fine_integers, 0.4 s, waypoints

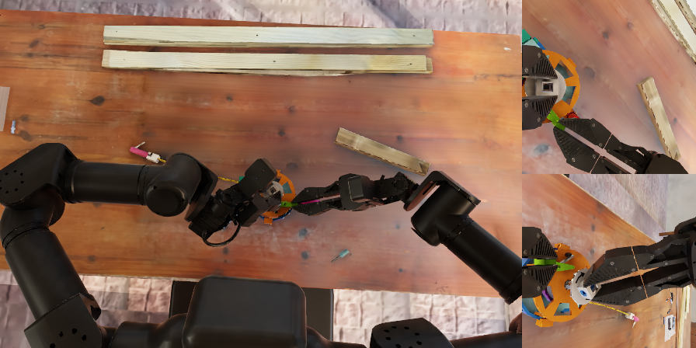R 309 -102 95, -15 82 -55, 98 19 0, 8. L 329 -33 125, 36 -36 -86, -71 -70 0, 20. Camera 141 -22 1122, 22 2 -97, 7 -100 0
30898,-10214,9514,-14465,-17471,-7781,751,32921,-3289,12456,26305,-11028,7170,2048

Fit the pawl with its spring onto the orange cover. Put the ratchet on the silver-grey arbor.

30912,-10190,9518,-14459,-17476,-7772,0,32937,-3293,11932,26323,-11011,7158,0
